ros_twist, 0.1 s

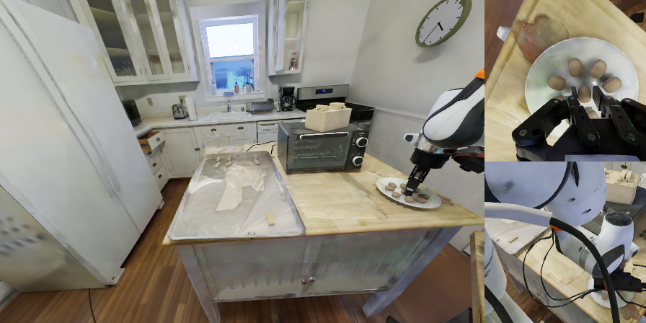R 265 -264 30, 0 -1 -100, 5 100 -1, 29. Camera 298 483 428, 71 -53 -47, -63 -78 -7

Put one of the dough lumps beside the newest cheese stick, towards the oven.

twist: {linear: {x: 0.004, y: 0.000, z: 0.005}, angular: {x: 0.00, y: 0.00, z: 0.00}}
gripper: {position: 0.030}
